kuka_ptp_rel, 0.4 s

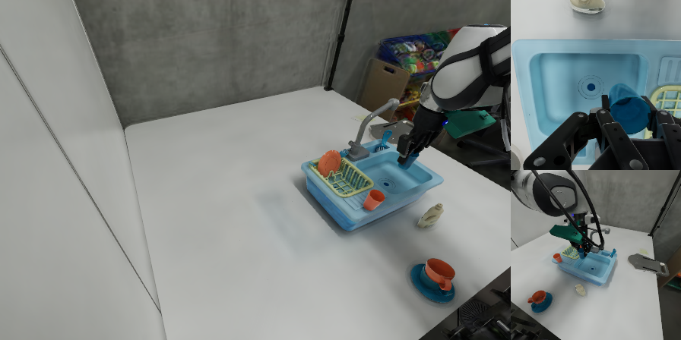R joints -9 26 -4 -120 4 147 -12, 576 -128 194, 2 2 -100, 4 100 2, 40. Camera 285 537 640, 66 -36 -66, -47 -88 2

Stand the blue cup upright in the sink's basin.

PTP_REL {A1 -0.12, A2 5.77, A3 0.51, A4 -1.71, A5 0.58, A6 7.30, A7 -0.50}
GRIP(1.0)
